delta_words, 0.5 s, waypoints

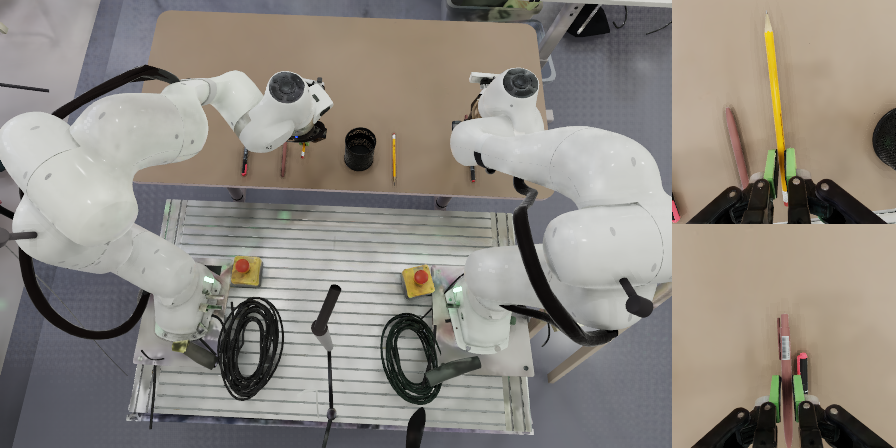R 365 1058 601, 1 98 21, 100 0 -3, 10. L -86 1057 588, 3 98 20, 99 0 -11, 6. Camera 1116, 0 95 31, 100 0 0

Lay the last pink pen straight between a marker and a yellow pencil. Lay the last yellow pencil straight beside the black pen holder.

R left 60 down 10 near 30 tipaway 0 close 9 L right 31 down 10 near 43 ccw 3 close 6
